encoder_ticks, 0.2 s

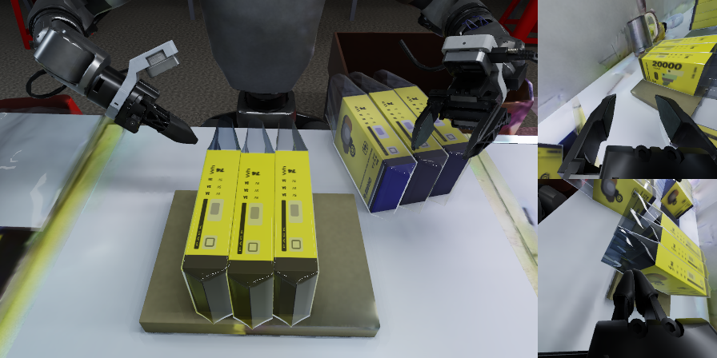R joints -27 -66 16 -16 17 -9 68, 233 -89 127, 4 79 -62, 85 30 44, 0. L joints 9 63 19 -11 -38 -2 -39, 289 219 170, 77 -59 -25, -64 -68 -36, 54. Camera 603 29 433, -69 -2 -72, -3 100 0
1746,1293,2227,1865,2243,1940,2821,0,2151,2766,2261,1922,1617,2029,1601,54

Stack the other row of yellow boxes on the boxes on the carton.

1657,1346,2289,1694,2211,2132,2812,0,2327,2646,2460,1901,1600,1948,1545,55
